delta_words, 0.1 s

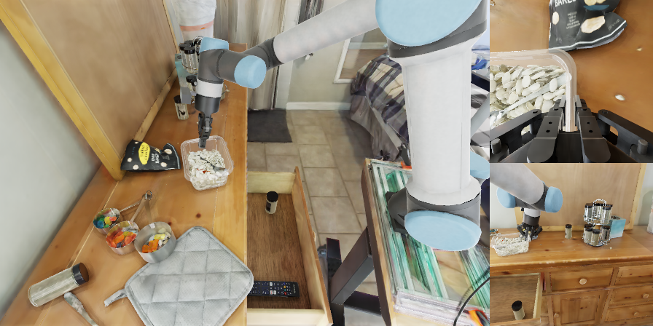R -139 479 610, -20 94 -27, -27 21 94, 9. Camera 539, 0 69 73, 100 0 0

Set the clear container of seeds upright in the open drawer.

R right 22 up 38 near 1 tipright 1 close 9
